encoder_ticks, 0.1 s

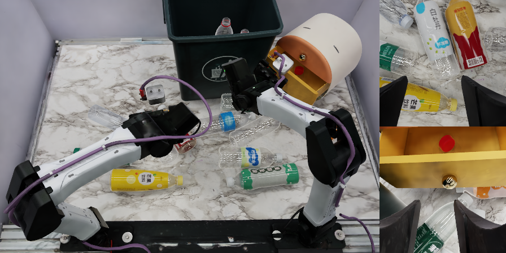R joints 29 105 75 -20 69 55, 437 -228 164, 65 -70 -29, -75 -65 -10, 46. L joints -54 80 69 -56 -41 -58, 249 123 181, 70 16 -69, 22 -97 0, 71. Camera -168 36 974, 48 0 -87, -1 -100 0
2380,3246,2899,1822,2836,2672,46,1437,2961,2832,1412,1582,1391,71

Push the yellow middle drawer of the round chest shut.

2374,3275,2885,1823,2863,2654,46,1457,2929,2804,1478,1639,1508,72
